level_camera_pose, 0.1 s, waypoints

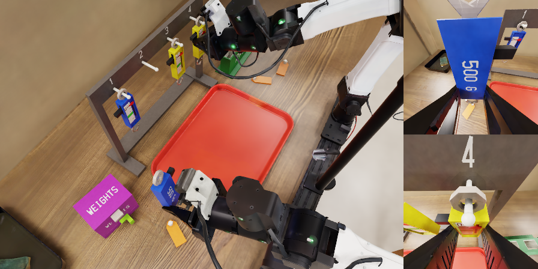R -5 558 636, -74 44 51, 57 1 82, 36. L -55 549 181, -88 34 34, 36 0 93, 36. Camera 794, 0 86 51, 100 0 0
R499640409426544551557501582036 L486637295412534534536500593036

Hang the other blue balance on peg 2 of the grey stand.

R499639409425544550556501583029 L486637295413535534536500593025
